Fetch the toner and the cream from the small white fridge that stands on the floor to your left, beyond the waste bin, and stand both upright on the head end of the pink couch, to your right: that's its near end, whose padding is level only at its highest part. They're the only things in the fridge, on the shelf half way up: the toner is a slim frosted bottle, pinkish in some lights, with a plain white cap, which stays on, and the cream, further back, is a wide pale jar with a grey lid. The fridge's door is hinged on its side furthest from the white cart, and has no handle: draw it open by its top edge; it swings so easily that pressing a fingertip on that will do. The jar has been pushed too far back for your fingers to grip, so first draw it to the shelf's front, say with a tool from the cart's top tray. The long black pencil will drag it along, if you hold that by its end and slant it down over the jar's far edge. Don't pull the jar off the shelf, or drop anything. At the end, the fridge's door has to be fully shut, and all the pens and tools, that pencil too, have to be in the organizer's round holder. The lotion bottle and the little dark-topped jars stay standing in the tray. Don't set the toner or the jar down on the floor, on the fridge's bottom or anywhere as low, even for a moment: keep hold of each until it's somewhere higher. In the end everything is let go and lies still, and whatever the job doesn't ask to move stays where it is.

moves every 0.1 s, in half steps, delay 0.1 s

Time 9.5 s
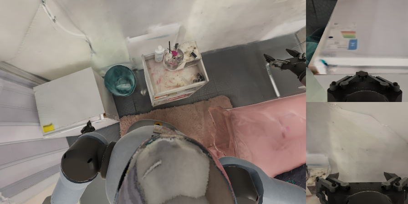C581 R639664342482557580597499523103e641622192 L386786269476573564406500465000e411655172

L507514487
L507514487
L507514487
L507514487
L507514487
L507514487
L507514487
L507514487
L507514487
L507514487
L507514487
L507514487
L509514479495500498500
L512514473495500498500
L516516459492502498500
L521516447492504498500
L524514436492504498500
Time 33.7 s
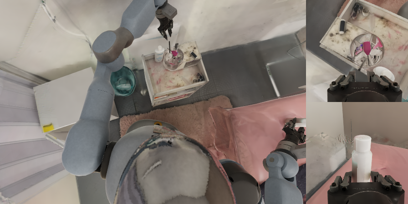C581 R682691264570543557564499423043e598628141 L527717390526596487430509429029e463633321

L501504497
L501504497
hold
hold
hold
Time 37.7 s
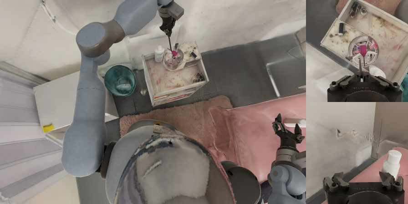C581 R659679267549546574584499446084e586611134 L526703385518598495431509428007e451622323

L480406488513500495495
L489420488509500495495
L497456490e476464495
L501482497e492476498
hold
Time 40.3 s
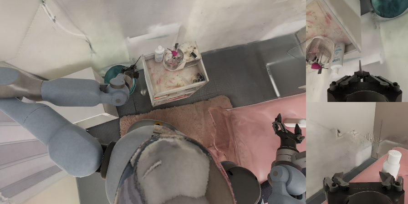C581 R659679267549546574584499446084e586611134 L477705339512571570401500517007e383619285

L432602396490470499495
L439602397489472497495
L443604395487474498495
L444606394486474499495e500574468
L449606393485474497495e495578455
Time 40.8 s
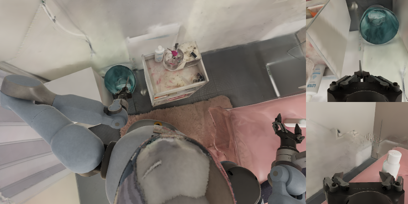C581 R659679267549546574584499446084e586611134 L461729315497576565400503491007e384634282

L445606391485472497495
L449604393485474497495
L450604395485474497495e476570385
L443606392485472497495e470564354
L439606388486472499495
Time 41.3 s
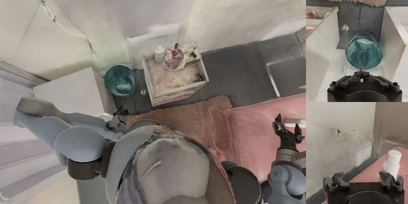C581 R659679267549546574584499446084e586611134 L450755289487583553405505468006e382651264

L439604388486474499495
L434592395492476498495
L419580397496476500495e497500332
L399562399505480504495
L389546404512482505495
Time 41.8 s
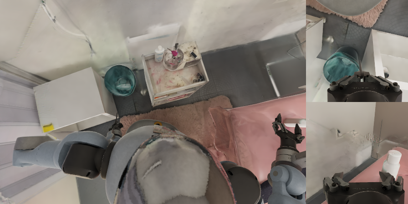C581 R659679267549546574584499446084e586611134 L436777266480587546414507449006e380657226

L373536409516486507495
L367530419521488509495
L376548448524488510495e591488348
L389566471524488510495e607530389
L409588514526492509495
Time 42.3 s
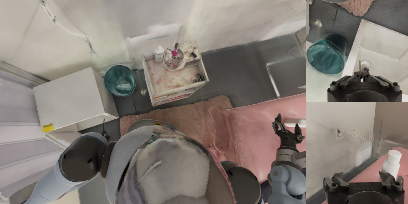C581 R659679267549546574584499446084e586611134 L411787251473576560420517442006e394652186

L422604537526492509495
L432594566523492508495e603618520
L431582564518492508495
L432558575515492510495
L438544581511492512495e552578567
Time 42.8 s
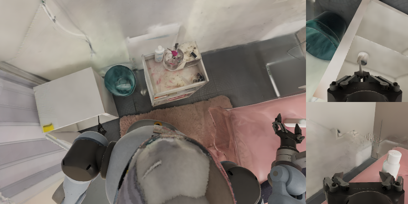C581 R659679267549546574584499446084e586611134 L395807265466560573423526442006e418675185

L454530570509496508495e546560557
L462524551507496505495
L474514519
L490506503
L499502494
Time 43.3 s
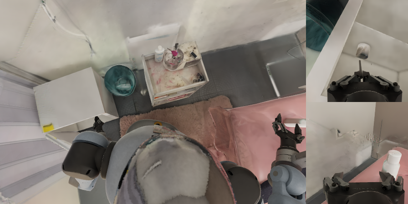C581 R659679267549546574584499446084e586611134 L387813279461552575423526442006e425687198

L498502497
hold
hold
hold
hold
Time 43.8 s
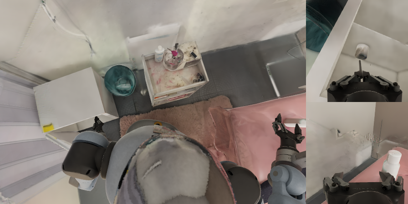C581 R659679267549546574584499446084e586611134 L386813279460553575423526441006e426688199

L491506521
L479514540
L467520560
L462524563
L467530555
L468532546
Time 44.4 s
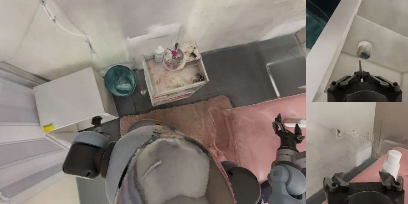C581 R659679267549546574584499446084e586611134 L381817291461552576423527442006e426693210

L472534532e518526581
L474532526e520522597
L491522496495498498495e510508534
L501512469492498498495e498496464
L509502451492500498495
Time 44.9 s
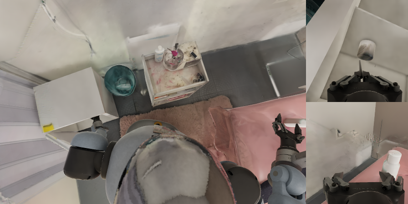C581 R659679267549546574584499446084e586611134 L377823298461553575423526441006e429697227

L515494462
L519492464496502498495
L520496461495500496495
L517496461495500496495
L519496464495502496495
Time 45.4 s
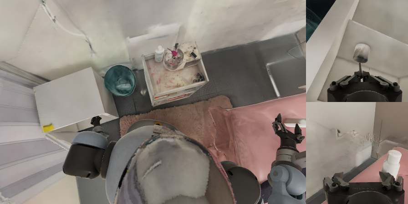C581 R659679267549546574584499446084e586611134 L380822288461557572424525440006e427694212

L512498477
L506500490
hold
hold
hold
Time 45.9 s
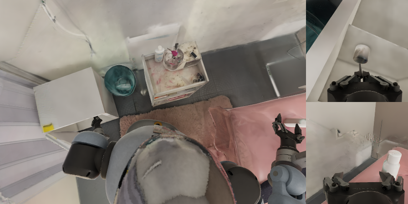C581 R659679267549546574584499446084e586611134 L381822285463559572424525440006e427692208

hold
L491504512502500495495
L483508526504500486495
L477510541503502485495
L476514543501502486495
L479516540502500487495
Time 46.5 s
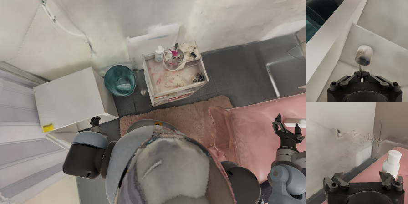C581 R659679267549546574584499446084e586611134 L379824289470561573426533442006e425693213

L481518536500500488495
L489514513499500494495
L493506495
L504502475497498499495
L509498472496498498495
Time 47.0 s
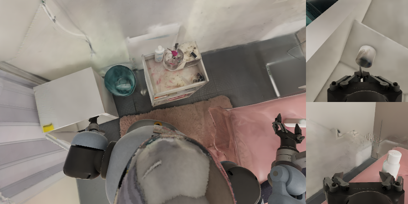C581 R659679267549546574584499446084e586611134 L377827293474564573428537442006e424695222

L512494468496500498495
L512494468496500498495
L511494471496500498495
L510494474496500498495
L507496484
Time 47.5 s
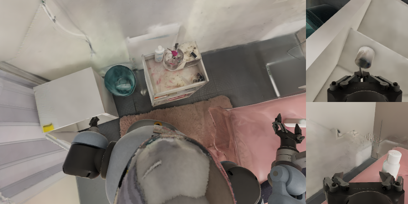C581 R659679267549546574584499446084e586611134 L379826285475567570429536440006e422692212

L505498497
hold
hold
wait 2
L502496496497496495495
L503494489496492489495
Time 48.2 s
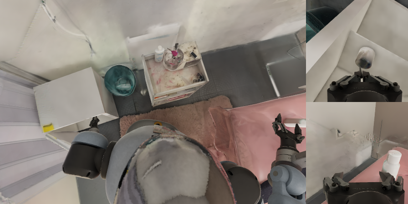C581 R659679267549546574584499446084e586611134 L380826284476568569429536439006e422691208

L504492482494492485495
L504492479495492487495
L506490478494494490495
L507492475494494490495
L504496486497498495495
